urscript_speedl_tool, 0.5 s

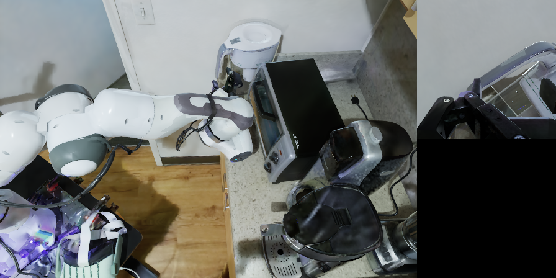R 48 774 765, -15 0 99, 64 -76 10, 72. Camera 937, 0 84 54, 100 0 0

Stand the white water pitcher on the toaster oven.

speedl(in_tool([-0.015, -0.013, 0.065, 0.08, 0.09, 0.00]), a=5)
rq_move(49)
